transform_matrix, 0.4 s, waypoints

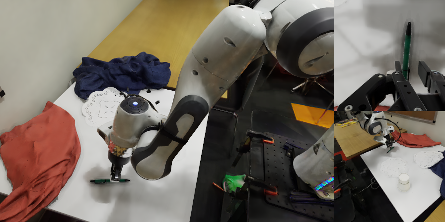R 647 171 50, 22 8 -97, -36 93 -1, 31. Camera 409 514 747, 16 -71 -68, -95 -29 9
matrix: -0.908 -0.357 0.218 0.647 -0.348 0.934 0.078 0.171 -0.231 -0.005 -0.973 0.050; gripper: 0.031

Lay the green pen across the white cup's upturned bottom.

matrix: -0.898 -0.368 0.239 0.659 -0.357 0.930 0.091 0.178 -0.256 -0.004 -0.967 0.022
